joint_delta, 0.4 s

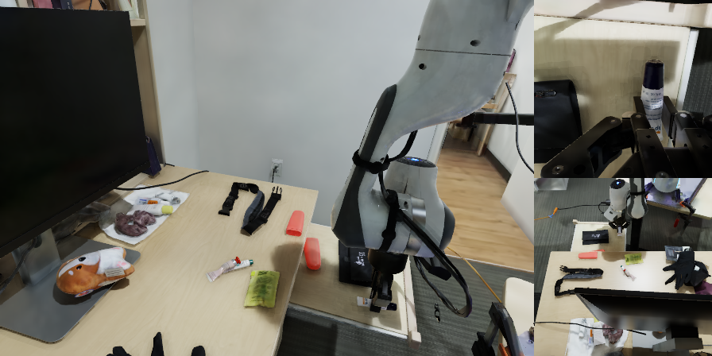R joints -27 39 6 -143 45 184 -87, 339 -197 -36, -2 0 -100, -36 93 1, 20. Camera 266 379 526, 49 -74 -46, -82 -57 5

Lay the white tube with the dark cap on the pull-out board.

R481538517532501521504480
